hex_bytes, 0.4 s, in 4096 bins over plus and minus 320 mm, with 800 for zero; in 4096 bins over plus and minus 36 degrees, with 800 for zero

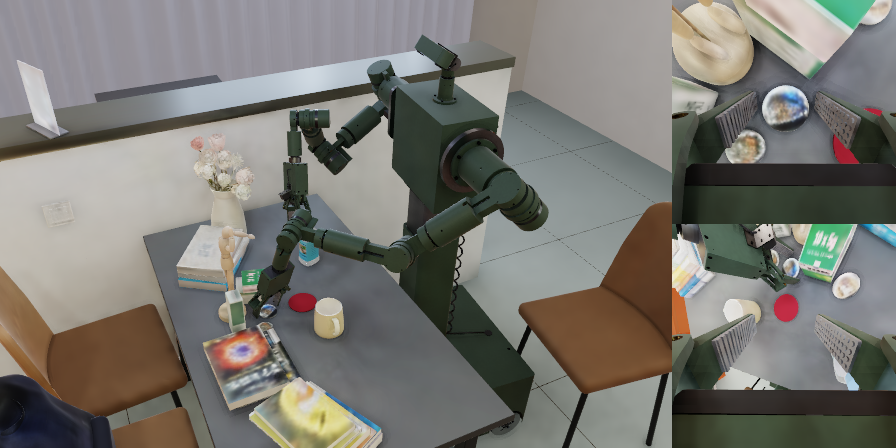R -118 1093 1550, 2 91 -41, -46 38 80, 70. L -216 1291 1428, -25 93 26, 71 0 70, 71. Camera 1302, 0 56 83, 100 0 0

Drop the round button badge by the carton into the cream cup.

80080080080080080026B8078057F481880E7F04F7
